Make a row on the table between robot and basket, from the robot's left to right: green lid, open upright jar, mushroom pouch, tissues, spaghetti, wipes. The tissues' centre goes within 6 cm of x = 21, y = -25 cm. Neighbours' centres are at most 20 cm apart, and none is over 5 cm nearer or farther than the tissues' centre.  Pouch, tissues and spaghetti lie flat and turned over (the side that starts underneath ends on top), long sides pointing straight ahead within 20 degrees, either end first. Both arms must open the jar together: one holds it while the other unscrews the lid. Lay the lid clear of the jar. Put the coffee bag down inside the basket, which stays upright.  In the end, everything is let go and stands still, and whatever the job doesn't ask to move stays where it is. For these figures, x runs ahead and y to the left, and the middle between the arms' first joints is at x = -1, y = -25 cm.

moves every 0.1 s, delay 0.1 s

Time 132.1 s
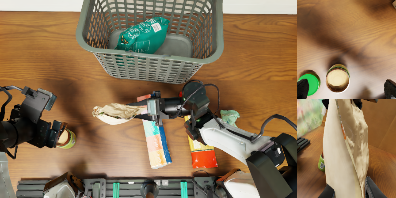C571 R489646290400504492491482598030 L438645283521589541592496462082

R497497507419504494490 L493494500501499504500
R497497507418504494490 L493494500501500504500
R489508502435508492490 L494495500501500504500
R480519497453511489490 L496497500
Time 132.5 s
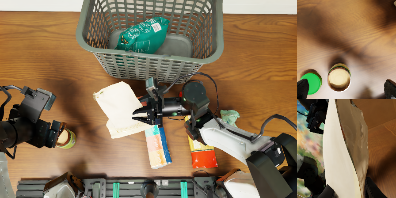C571 R489647289400505492497557582030 L438644283519589541592498461082

R473525493469514486490 L497499500
R472523496479517485490
R472522498484518485490
R471521501486519485490
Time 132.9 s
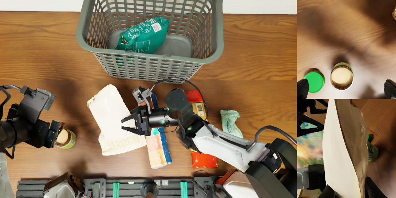C571 R480658281403524496517580558030 L437643283518589541592499461082

R471519504488519486490
R471519506488520486490
R474526507487520485490
R476534507486519484490
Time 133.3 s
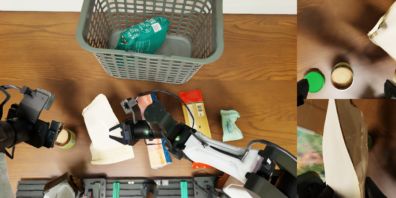C571 R473664276407538503535583543030 L437643283518589541592499461082

R483536511488517486490
R488532513491515489490
R492528513493512491490
R492521511495509493490
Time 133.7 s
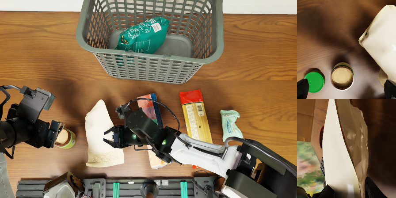C571 R469675275415552507552581525030 L437643283518589541592499461082

R493517509498506496490
R493515508500504498490
R494514508501503499490
R495514507
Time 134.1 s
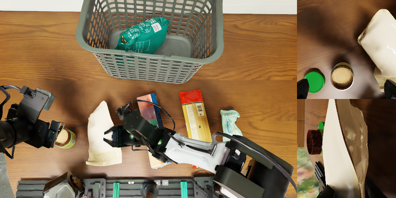C571 R469680276418556509557580519030 L437643283518589541592499461082

R496515506
R497516505
R498518504
R499517503
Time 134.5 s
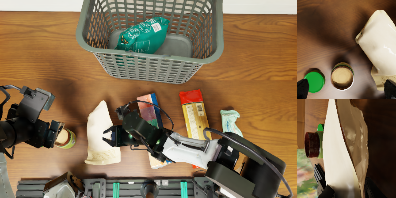C571 R467682277417555510556581519030 L437643283518589541592499461082

R500515503
R501513502502501498490
R501512502
R502512502501501497490
